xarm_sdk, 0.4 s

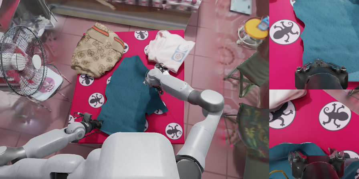R 520 -190 16, 9 -15 -98, -86 -52 0, 87. L 278 195 32, 33 -33 -89, -40 -90 19, 0. Camera 79 -30 1277, 33 1 -94, 1 -100 0
right.set_servo_cartesian([520.2, -189.5, 16.0, 179.9, -10.0, -58.8])
right.set_gripper_position(838)
left.set_servo_cartesian([277.9, 195.1, 31.9, 168.1, -25.2, -18.9])
left.set_gripper_position(0)

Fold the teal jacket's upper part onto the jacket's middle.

right.set_servo_cartesian([519.1, -190.4, 14.8, 179.8, -10.0, -58.8])
right.set_gripper_position(710)
left.set_servo_cartesian([274.9, 195.9, 27.7, 168.1, -24.7, -18.9])
